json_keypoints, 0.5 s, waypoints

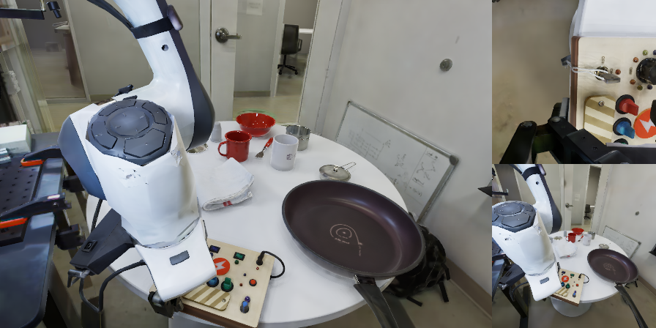R 389 -288 47, 17 21 -96, 64 72 27, 79. Camera 322 -597 474, 40 76 -51, 90 -42 7
{"arm": {"points": [368.4, -313.3, 162.3, 357.1, -323.4, 33.4, 420.6, -252.5, 60.3]}}

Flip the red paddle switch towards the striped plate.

{"arm": {"points": [369.7, -315.7, 154.2, 359.9, -326.4, 25.4, 422.8, -256.1, 52.1]}}
